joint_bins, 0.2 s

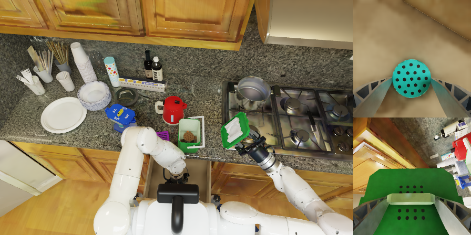R joints -54 15 14 -110 162 53 60, 388 -265 268, 62 72 32, -11 48 -87, 64. L joints -14 -98 63 -95 -41 -1 -24, 263 -7 -196, -18 -8 -98, -43 90 0, 59. Camera -104 6 1113, 55 1 -83, 3 -100 1

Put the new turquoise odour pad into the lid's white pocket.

128 128 128 128 128 128 128 74 127 129 128 128 128 128 128 59
